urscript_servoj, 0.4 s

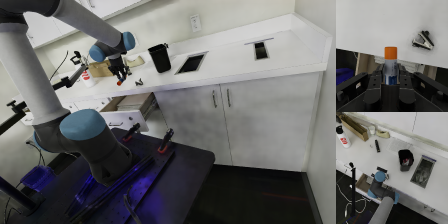R joints -162 -78 114 -140 -72 0, 471 369 102, 13 36 -92, 36 -88 -30, 25. Camera -154 -511 371, 62 60 -51, 52 -80 -30
servoj([-2.8349, -1.3565, 1.9909, -2.4516, -1.2608, -0.0003])
rq_move(181)

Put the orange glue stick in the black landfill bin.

servoj([-2.8758, -1.2347, 1.6159, -2.2496, -1.4149, 0.1155])
rq_move(217)
